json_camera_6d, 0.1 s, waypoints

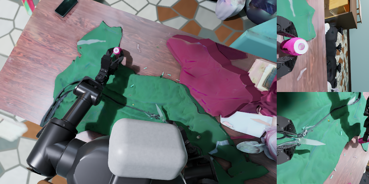R 142 166 1086, -37 -45 81, 85 -52 10, 21. L -120 -243 1184, 31 -77 56, 93 37 0, 40. Camera 1185, 0 -18 -98
{"right": {"position": [0.142, 0.166, 1.086], "rotation": [-0.373, -0.727, -0.576, 0.850, -0.516, 0.102], "gripper": 0.021}, "left": {"position": [-0.120, -0.243, 1.184], "rotation": [0.201, -0.523, -0.828, 0.931, 0.365, -0.005], "gripper": 0.040}}

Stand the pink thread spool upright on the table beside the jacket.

{"right": {"position": [0.142, 0.165, 1.086], "rotation": [-0.373, -0.729, -0.574, 0.851, -0.515, 0.102], "gripper": 0.000}, "left": {"position": [-0.124, -0.248, 1.167], "rotation": [0.194, -0.520, -0.831, 0.929, 0.369, -0.014], "gripper": 0.000}}
